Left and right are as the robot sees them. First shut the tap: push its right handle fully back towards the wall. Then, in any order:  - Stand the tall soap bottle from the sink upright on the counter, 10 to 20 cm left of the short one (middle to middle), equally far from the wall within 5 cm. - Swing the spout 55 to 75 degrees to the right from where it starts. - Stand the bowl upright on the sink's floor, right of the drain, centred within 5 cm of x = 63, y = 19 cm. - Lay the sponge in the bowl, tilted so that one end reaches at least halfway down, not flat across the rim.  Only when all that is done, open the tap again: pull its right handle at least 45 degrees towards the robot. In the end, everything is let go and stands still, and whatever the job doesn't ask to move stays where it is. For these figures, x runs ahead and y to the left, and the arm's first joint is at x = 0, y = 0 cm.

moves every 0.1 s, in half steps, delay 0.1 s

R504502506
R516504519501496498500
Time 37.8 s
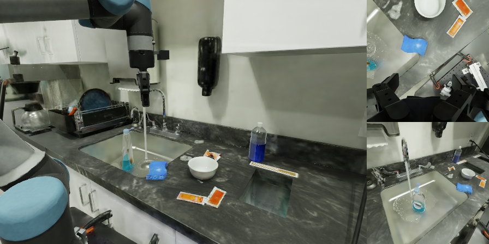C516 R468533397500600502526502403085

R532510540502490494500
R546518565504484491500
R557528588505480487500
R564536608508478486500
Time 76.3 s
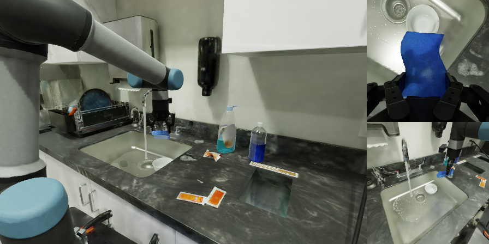C516 R473584456500600493600500495059

R477708577
R477646545
R485570518
R495520502
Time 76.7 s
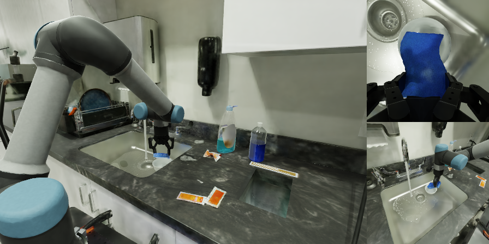C516 R470616469500600493600500495059

R498506499
R498504499
R498504499
R498504499
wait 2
R498514499
R498524499
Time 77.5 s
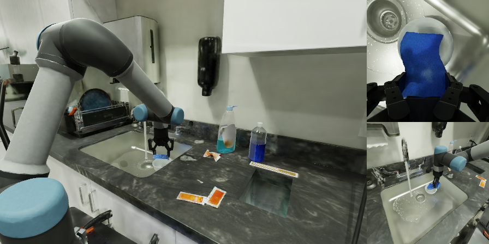C516 R470618469500600493600500495058

R498534499
R500528500
R500528500
R500526500
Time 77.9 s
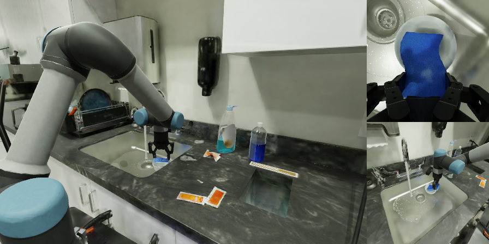C516 R469623469500600493600500495058

R498524499
R498516499
R500508500500500500519
R500504500500500500520
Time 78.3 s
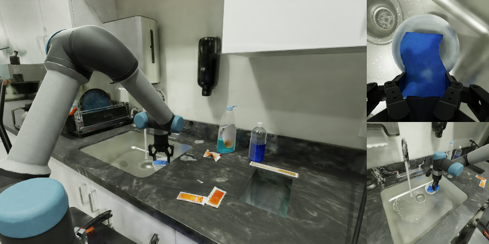C516 R469627469500600493600500495058

R500502500500500500520
R500502500500500500514
R500470500500500500509
R500440500500500500507
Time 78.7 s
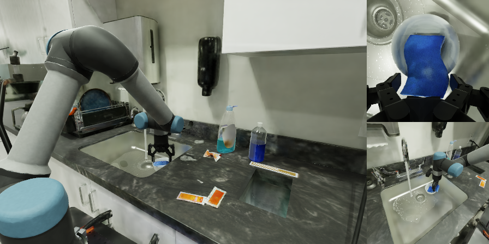C516 R469627469499600493600500495078

R482408519513510494506
R462398539526518488500
R447390555535524486500
R447390555535524486500
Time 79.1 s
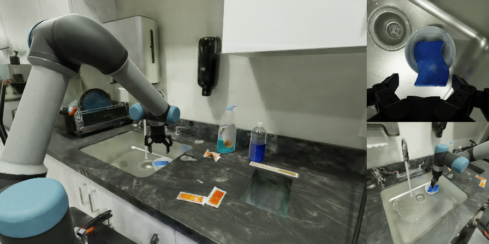C516 R465612473503600502599497488085

R447390555535524486500
R446390552535524486500
R446390552535522486500
R447390550535524486500
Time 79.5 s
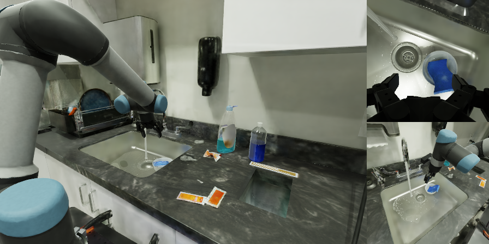C516 R454591485515596525595493470085

R447390550535524486500
R447388550535524486500
R449386551536524484500
R448384553536524484500
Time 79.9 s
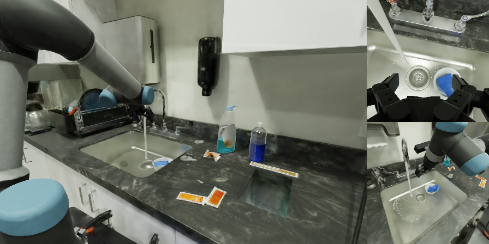C516 R445575493527588540589492456085

R468376552538524484500
R486368553537524486500
R502364550537524486500
R502364550535524486500
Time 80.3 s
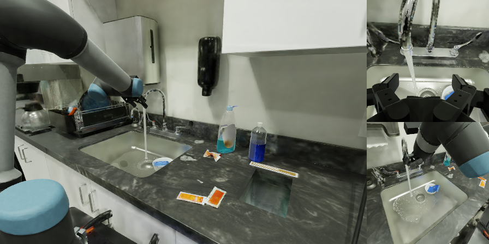C516 R440554502542574553581496441085

R501414532522514491500
R501462515510506495500
R500496500
R502494501
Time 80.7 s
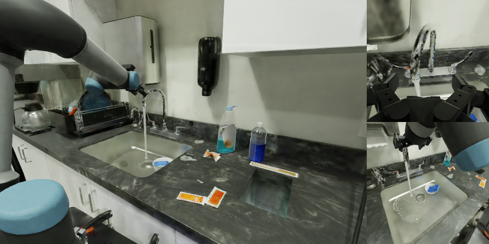C516 R440540507550565558576500435085

hold
R500496500
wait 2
R506506507
R512514513
R516520519
R517520522
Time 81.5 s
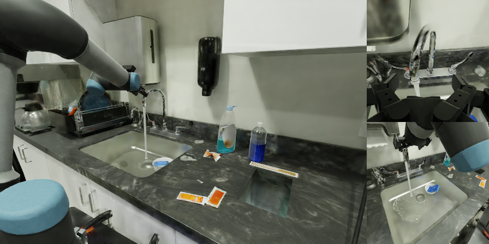C516 R442542509550564558576500435085

R517520522
R517520522
R518520520
R518520520
